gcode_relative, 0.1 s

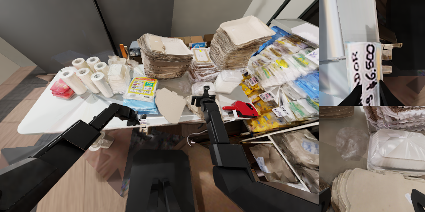R 603 -268 134, 84 -9 -53, -2 -99 14, 99. L 442 171 23, -1 -34 -94, -100 3 0, 19. Base. Camera 218 24 652, 51 0 -86, 1 -100 1

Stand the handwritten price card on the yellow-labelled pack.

T2 G91 G1 X0.0 Y0.0 Z0.3 A0.0 B0.0 C0.0 S8.9
